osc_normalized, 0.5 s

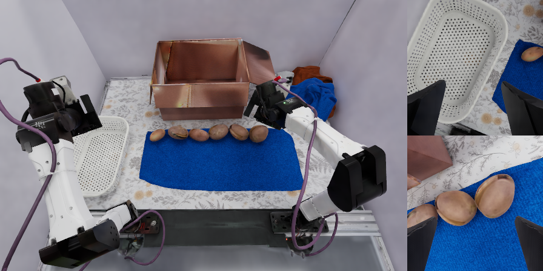R 369 -189 159, 64 -11 -76, -37 -91 -18, 92. L 249 411 303, 68 29 -68, 39 -92 0, 69. Camera -126 23 852, 51 2 -86, 0 -100 -2

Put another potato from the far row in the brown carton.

[-0.090, -0.056, -0.184, 0.046, 0.063, -0.175, -0.99, 0.000, 0.000, 0.000, 0.000, 0.000, 0.000, -0.50]
